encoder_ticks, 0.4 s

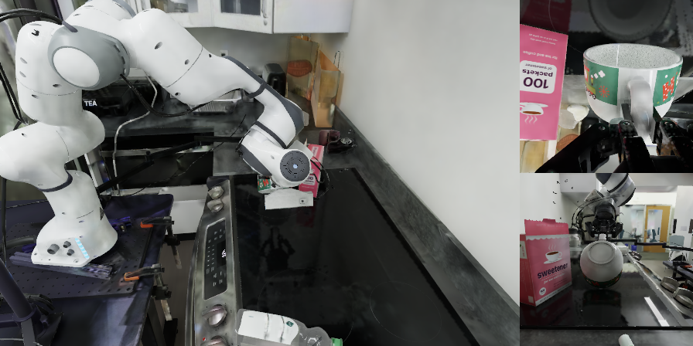R joints -35 29 32 -118 51 125 -133, 573 130 127, 2 81 -59, -100 1 -2, 19. Camera 431 -717 686, 8 84 -54, 100 -10 0
1654,2374,2410,705,2627,3472,530,19

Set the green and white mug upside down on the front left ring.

1668,2476,2366,751,2575,3489,494,0
